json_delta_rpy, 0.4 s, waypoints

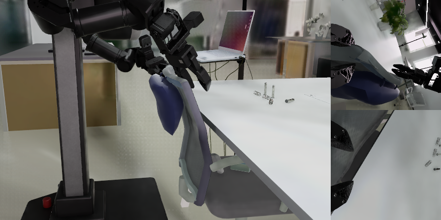R 246 -300 122, 52 32 -79, 52 -86 -1, 61. L 214 30 120, 34 -93 -16, -90 -28 -33, 30. Camera -51 -1402 333, 16 96 -24, 99 -16 0

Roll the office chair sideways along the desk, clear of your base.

{"right": {"position": {"x": 2.1, "y": -19.2, "z": -0.4}, "rotation": {"roll": -0.5, "pitch": 0.6, "yaw": -2.4}, "grip": 0.65}, "left": {"position": {"x": -1.2, "y": -20.2, "z": 0.2}, "rotation": {"roll": 0.0, "pitch": 0.1, "yaw": 0.0}, "grip": 0.28}}
